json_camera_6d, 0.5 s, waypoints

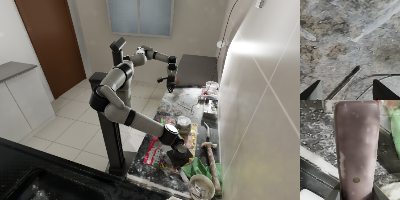R 133 316 756, 1 83 55, 93 -21 30, 24. L 165 -78 1279, 0 83 56, 10 -56 82, 42. Base. Camera 803, 0 -83 -56
{"right": {"position": [0.133, 0.316, 0.756], "rotation": [-0.365, -0.509, 0.779, 0.931, -0.213, 0.297], "gripper": 0.024}, "left": {"position": [0.165, -0.078, 1.279], "rotation": [-0.995, -0.059, 0.084, 0.102, -0.557, 0.824], "gripper": 0.042}, "base": [0.000, 0.000, 0.000]}

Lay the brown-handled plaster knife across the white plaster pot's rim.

{"right": {"position": [0.221, 0.342, 0.715], "rotation": [-0.412, -0.508, 0.756, 0.911, -0.241, 0.335], "gripper": 0.000}, "left": {"position": [0.165, -0.078, 1.279], "rotation": [-0.995, -0.058, 0.084, 0.103, -0.556, 0.825], "gripper": 0.042}, "base": [0.000, 0.000, 0.002]}
